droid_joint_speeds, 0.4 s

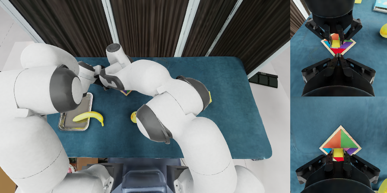R joints 35 49 0 -85 0 134 73, 583 160 29, 0 -1 -100, -99 -13 1, 31. L joints 0 33 9 -119 -65 131 97, 561 224 30, 10 -62 -78, -99 -16 0, 1. Camera 104 -11 869, 41 2 -91, 4 -100 -1

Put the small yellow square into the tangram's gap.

[0.00, 0.00, 0.01, 0.00, -0.01, 0.00, 0.00, 1.00, 0.00, 0.00, 0.00, 0.00, 0.00, 0.00, 0.00, 0.99]
